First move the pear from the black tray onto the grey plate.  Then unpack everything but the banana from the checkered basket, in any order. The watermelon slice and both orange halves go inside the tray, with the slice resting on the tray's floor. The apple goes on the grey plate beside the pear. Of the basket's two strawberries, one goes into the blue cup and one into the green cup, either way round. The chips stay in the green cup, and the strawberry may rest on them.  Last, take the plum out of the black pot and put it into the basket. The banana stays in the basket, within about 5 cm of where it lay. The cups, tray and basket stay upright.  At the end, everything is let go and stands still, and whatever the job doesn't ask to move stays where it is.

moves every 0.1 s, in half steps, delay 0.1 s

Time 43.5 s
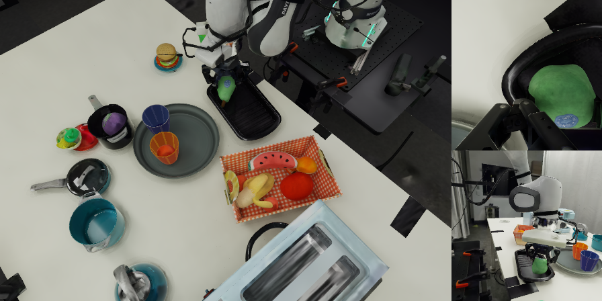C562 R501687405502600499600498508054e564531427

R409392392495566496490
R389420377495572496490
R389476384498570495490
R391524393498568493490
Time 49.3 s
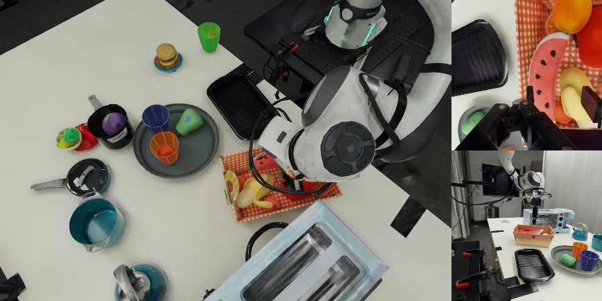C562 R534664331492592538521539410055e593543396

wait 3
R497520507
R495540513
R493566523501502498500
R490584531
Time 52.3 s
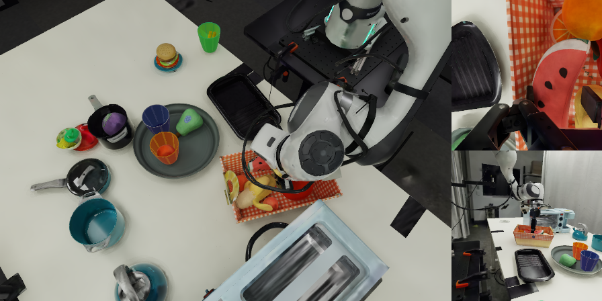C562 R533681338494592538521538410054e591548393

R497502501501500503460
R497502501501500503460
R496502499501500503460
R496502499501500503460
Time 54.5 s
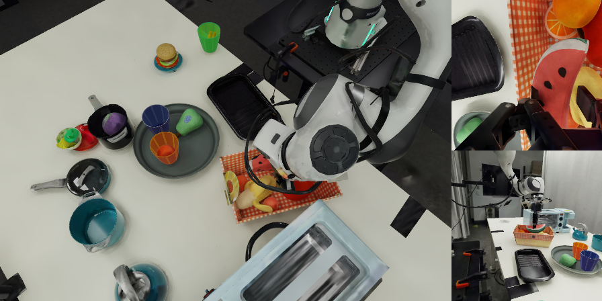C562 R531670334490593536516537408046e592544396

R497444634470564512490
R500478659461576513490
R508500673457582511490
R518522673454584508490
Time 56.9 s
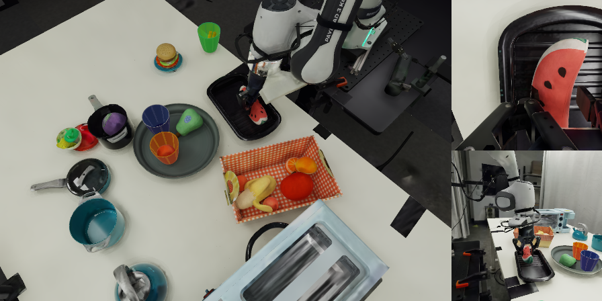C562 R522691387493599491416489447050e575531417

R503496499500500500517
R503496499500500500508
R503496499
hold
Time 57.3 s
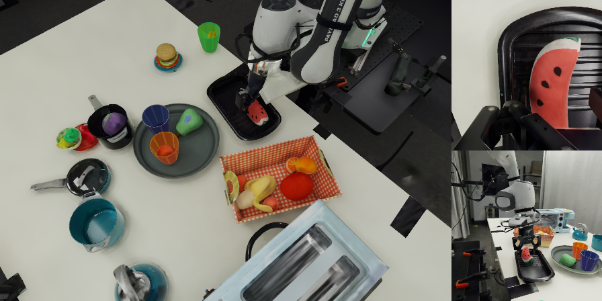C562 R522691387493599491416489447070e575531417

hold
R504500501
R503500503
R503500503
R503500503
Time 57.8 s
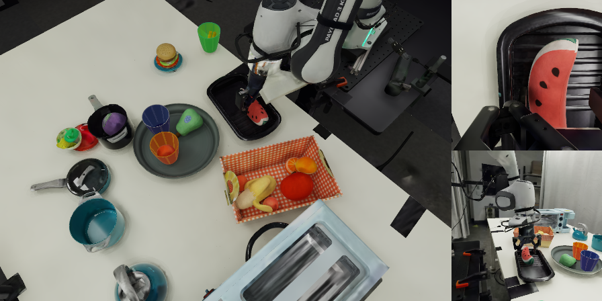C562 R522690387492599491416489447070e575531418

R505502504
R505502504
R504502501
hold
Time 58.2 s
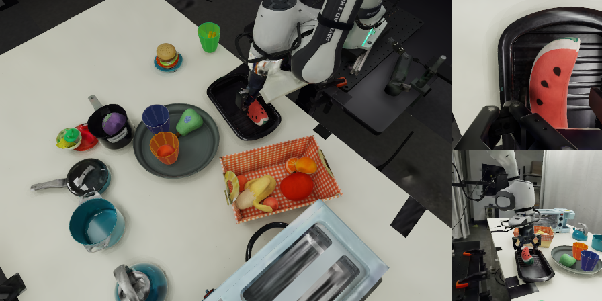C562 R522690387492599491416489446070e575531417

hold
hold
R511480489501496498500
R519460479501492498500
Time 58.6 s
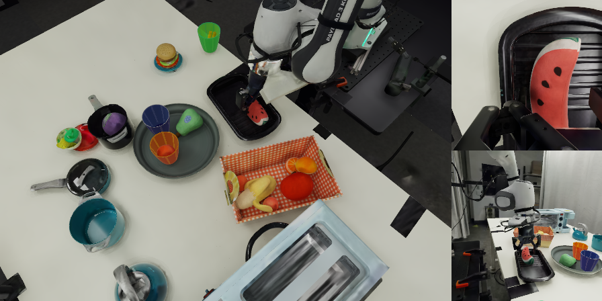C562 R523690387493599491416489446070e576530418

R530434451504470495500
R542412426507450492500
R546404411510432487500
R543404405510422485500
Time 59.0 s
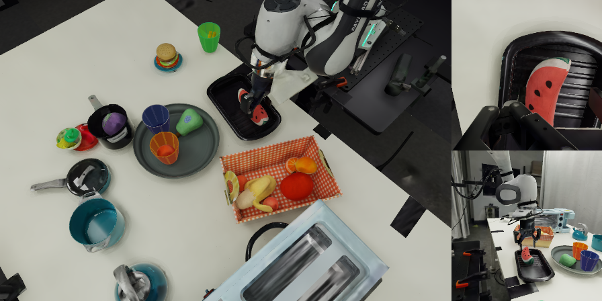C562 R526683380497600495427494432070e582526421

R532408401508416484500
R522414399507412483500
R520420394505406481500
R521428390504404480500
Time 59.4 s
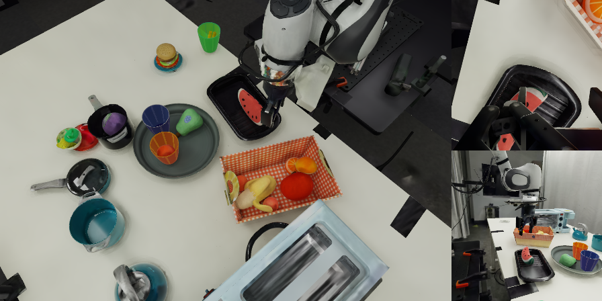C562 R534671368506600500456503410070e587522428

R527438382502402477500
R528446378501402477500
R531468372498404473500
R532488369496406473500
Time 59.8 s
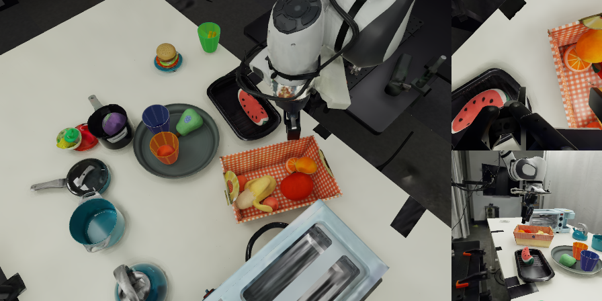C562 R542657352517598508508506401070e588523426

R534528385495422474500
R539562399494436476500
R533582431495458481500
R526586454496474483500
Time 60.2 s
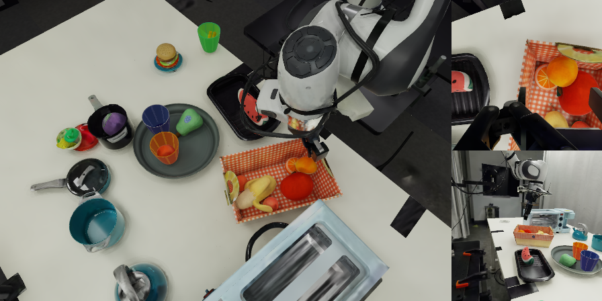C562 R549657339522596515545504411070e587528416

R512564468496486488500
R501538470493492491500
R496520466490494492500
R497510464490496494500
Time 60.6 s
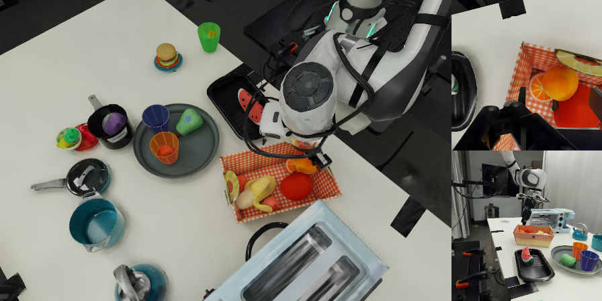C562 R552665339524595519551504414070e586532410

R498510467490496494500
R500510468491498494500
R498512473493498495500
R497512481
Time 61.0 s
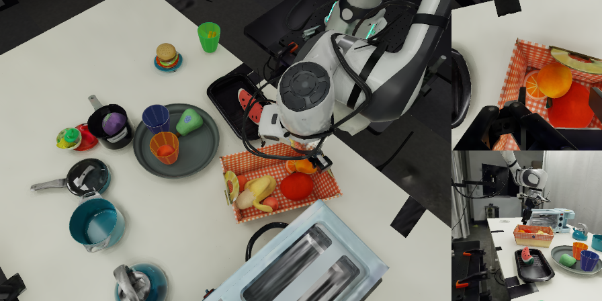C562 R552665336526595517552501415070e586533409

R498510489
R500506496
hold
hold
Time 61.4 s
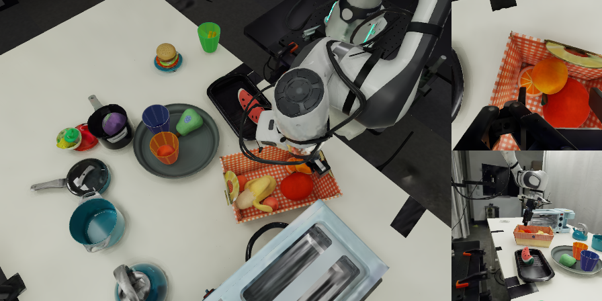C562 R551667334527595516553499415070e585534408

R501496503
R501496503
R501496503
R501496503
R501496503
R501496503
R501496503
R501496503
R507518505
R510538506
R519564512
R524586516
R524592516
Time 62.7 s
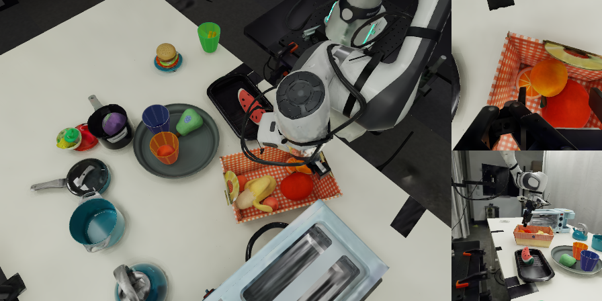C562 R552669334527595515552499415070e585535407

R519586516
R514568514
R512552513
R507532509
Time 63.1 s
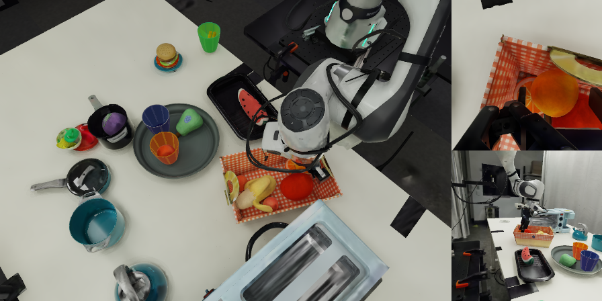C562 R556681337526595516552500415070e585539403

R504520506
R503512503
R503510503
R503510503
R503510503
R502510505
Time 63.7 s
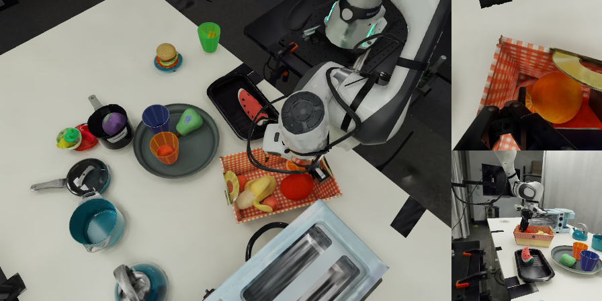C562 R556683337526595516552500415070e585540402

R500508504
R499506502
hold
hold
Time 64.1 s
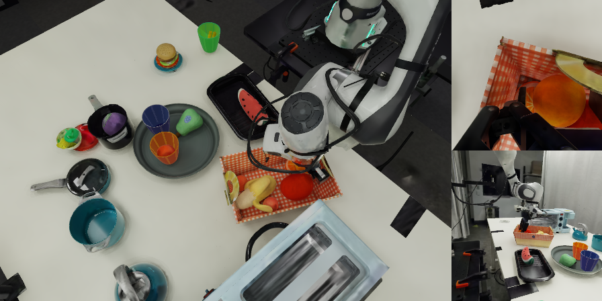C562 R556684338527595516553499415070e584540402

hold
hold
R501498498498500499460
R501500498498500499460
R500500500498500499460
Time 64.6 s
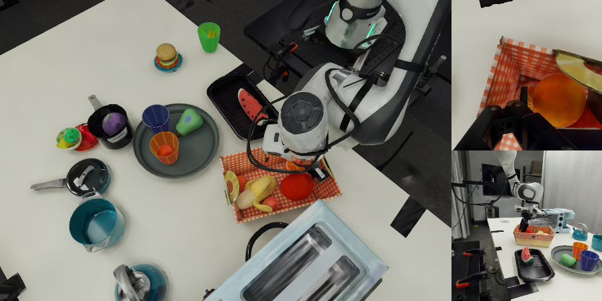C562 R556684337527595515553499415062e584540402

R499500502500500500460
R499500502500500500460
R501500503500500500460
R502500501500500500460
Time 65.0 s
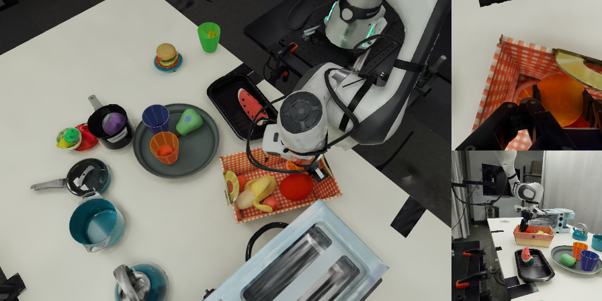C562 R556684337527595515553498415043e584540402

R495478502500500500460
R489456502
R474414494
R461376489
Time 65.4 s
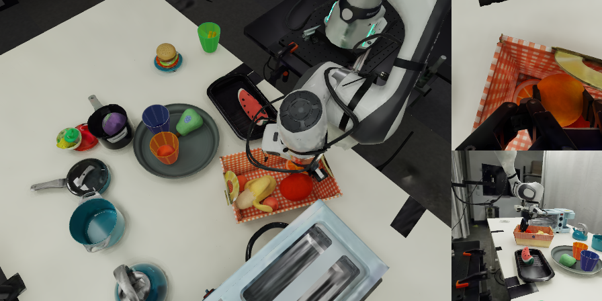C562 R556683337527595514552498415043e584539403

R446340494504502501490
R434320498506506502490
R424322528509516506490
R418334556510526508490
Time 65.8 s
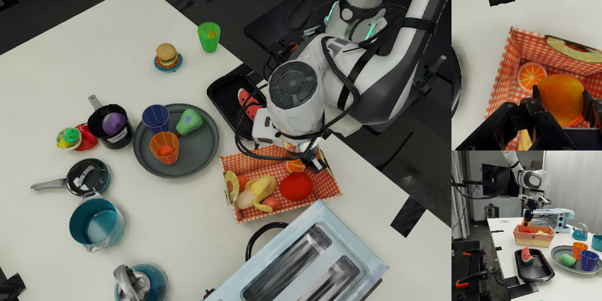C562 R550666334527595512552496415043e584534409

R415364596511536511490
R415390624513542511490
R422428650513544511490
R431454666513546510490
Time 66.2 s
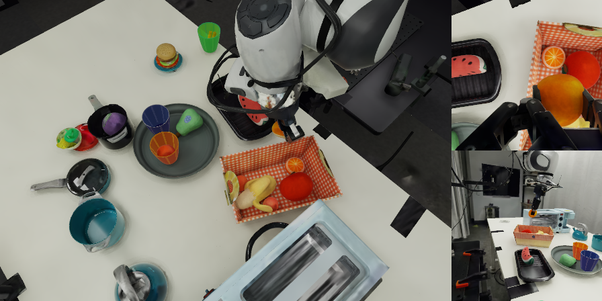C562 R533644344525596509537499407043e583525423

R440482676512546509490
R445500678509548510490
R449522673506548511490
R455538671506548513490
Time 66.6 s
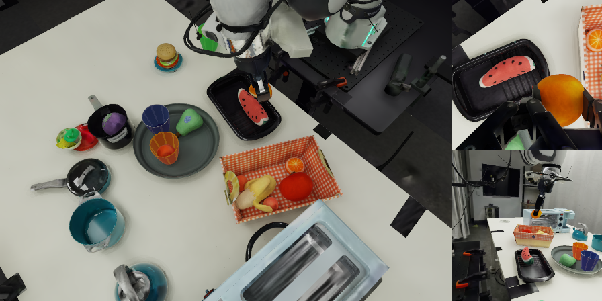C562 R521642369523597508516504401043e583520436

R459556664506548511490
R464570658506548511490
R468592642505546510490
R471608630505544510490
